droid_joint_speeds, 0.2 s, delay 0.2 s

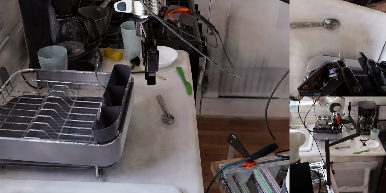R joints -22 0 -41 -131 7 121 -63, 407 230 159, -19 1 -98, -98 6 19, 36. Camera -437 420 669, 82 -17 -55, -20 -98 0

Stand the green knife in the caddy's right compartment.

[-0.27, 0.63, 0.04, 0.61, 0.25, -0.57, 0.20, 0.59]
